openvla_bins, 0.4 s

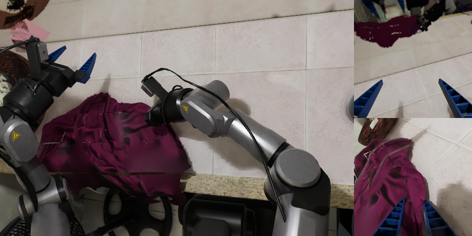R -89 -14 918, -58 8 81, 58 -66 48, 29. L -274 -178 783, 41 -75 52, 90 27 -33, 101. Camera 866, -34 -8 -94

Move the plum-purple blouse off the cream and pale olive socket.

121 119 82 128 128 128 0 128 128 128 128 128 128 255
